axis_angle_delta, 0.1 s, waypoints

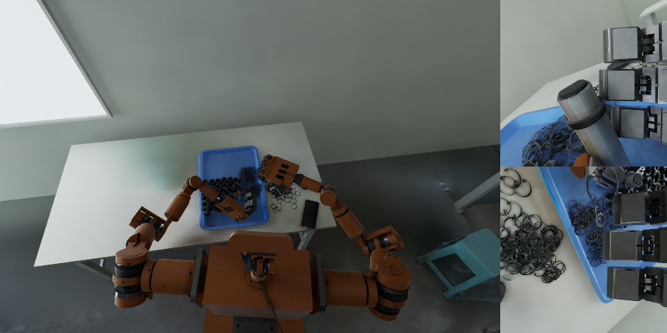R 523 -48 230, 11 -10 -99, -96 -28 -8, 34, tips -132 -54 130, -138 -98 127, -109 -120 126, -87 -145 113. L 540 106 66, 98 -18 -11, -15 -97 20, 25, tips -135 63 126, -130 103 123, -96 118 121, -72 141 109. Camera -166 12 1399, 56 4 -83, 6 -100 0

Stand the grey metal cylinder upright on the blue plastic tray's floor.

right position: 0.6 2.5 -0.1; rotation: -0.15 -0.65 0.74 2.1; gripper: 3.3; thumb: 0.0 0.0 0.0; index: 0.0 0.0 0.0; middle: 0.0 0.0 0.0; ring: 0.0 0.0 0.0
left position: 0.0 0.1 -0.1; rotation: -0.23 0.66 0.71 0.5; gripper: 2.4; thumb: 0.0 -0.1 0.1; index: -0.1 0.1 0.0; middle: 0.0 0.0 0.0; ring: 0.0 0.0 0.0
